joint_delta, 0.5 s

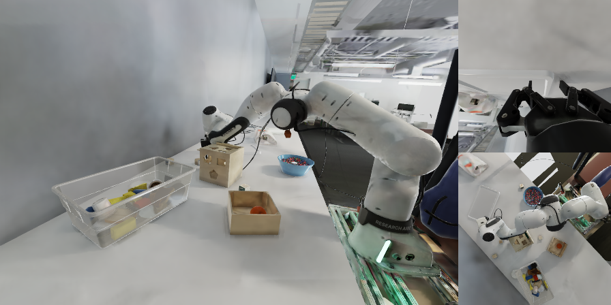R joints -18 61 -18 -60 -25 143 62, 734 -495 17, 15 -62 -77, 93 35 -10, 74. Camera 328 621 358, 25 -93 -29, -96 -28 6

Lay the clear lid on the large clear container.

R503452482390480582518501
